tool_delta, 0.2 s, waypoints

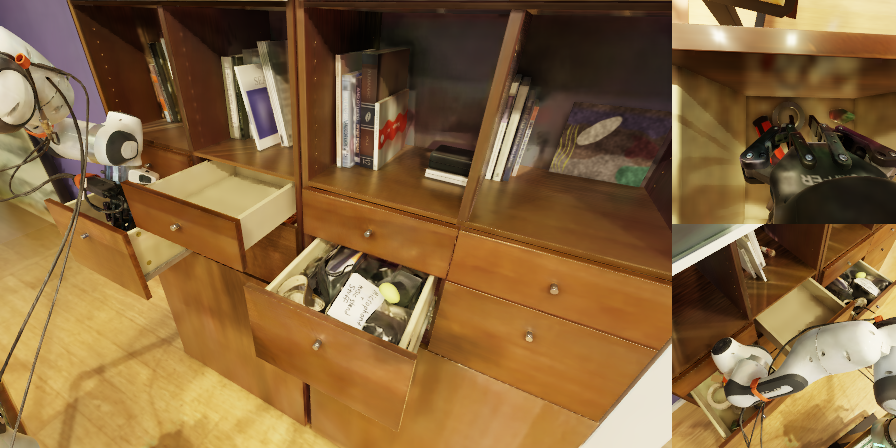R -619 555 794, -18 94 -28, -89 -4 45, 33. Camera 320, 1 53 85, 100 -2 0

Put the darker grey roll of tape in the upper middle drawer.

R498510504499499500499
